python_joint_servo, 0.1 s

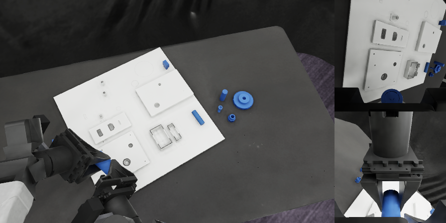R joints 59 106 52 38 39 -30, 342 83 110, 92 32 -21, 38 -69 62, 51. L joints -7 103 78 -41 31 -42, 365 96 113, 29 -54 -79, 37 -69 62, 30. Camera 159 -2 780, 40 -13 -91, -29 -96 1
right.servo_j([1.032, 1.842, 0.907, 0.671, 0.678, -0.520])
right.gripper.move(0.051)
left.servo_j([-0.116, 1.799, 1.365, -0.720, 0.533, -0.725])
left.gripper.move(0.030)

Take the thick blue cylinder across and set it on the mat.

right.servo_j([1.036, 1.839, 0.909, 0.672, 0.688, -0.518])
left.servo_j([-0.116, 1.797, 1.366, -0.726, 0.534, -0.724])
left.gripper.move(0.022)
